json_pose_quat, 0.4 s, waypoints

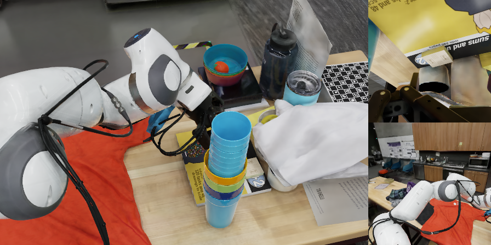R 575 522 109, 52 -30 -80, 46 88 -3, 87. Camera 284 -121 983, 18 62 -76, 96 -28 0
{"arm": {"position": [0.575, 0.522, 0.109], "rotation": [0.302, 0.223, 0.923, -0.087], "gripper": 0.087}}

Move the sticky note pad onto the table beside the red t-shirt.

{"arm": {"position": [0.599, 0.520, 0.091], "rotation": [0.311, 0.282, 0.902, -0.098]}}
